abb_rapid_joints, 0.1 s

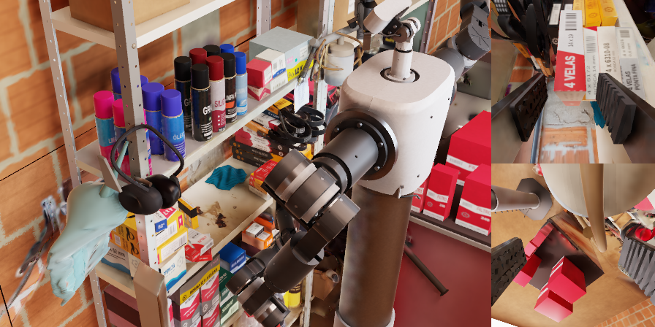R joints 37 27 146 104 -74 87 -5, 338 -504 484, -2 0 -100, 65 -76 -1, 80. L joints 62 90 2 -60 97 38 -46, 416 -127 86, 67 -75 -1, -1 0 -100, 42. Camera -511 1331 1360, 48 -67 -57, -81 -59 0
T_ROB_R: MoveAbsJ [37.1,26.8,145.9,103.9,-74.0,87.4,-4.8], vmax, fine, tool0;
T_ROB_R: g_MoveTo 80.0;
T_ROB_L: MoveAbsJ [61.5,90.3,2.2,-60.3,97.1,37.8,-46.5], vmax, fine, tool0;
T_ROB_L: g_MoveTo 41.9;

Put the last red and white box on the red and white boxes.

T_ROB_L: MoveAbsJ [60.0,91.9,3.0,-58.0,97.2,37.7,-48.1], vmax, fine, tool0;
T_ROB_L: g_MoveTo 33.6;
